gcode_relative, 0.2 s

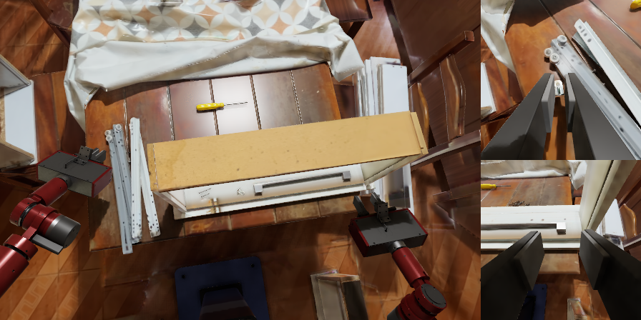R 325 -400 113, 81 2 -59, 2 -100 0, 38. L 565 285 48, 60 -34 -72, -46 -89 4, 10. Camera 260 8 984, 24 -11 -96, -16 -98 7

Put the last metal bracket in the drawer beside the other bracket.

T1 G91 G1 X0.0 Y0.0 Z0.0 A0.0 B0.0 C0.0 S36.7
T2 G91 G1 X-2.8 Y0.4 Z6.7 A0.0 B0.0 C0.0 S0.0
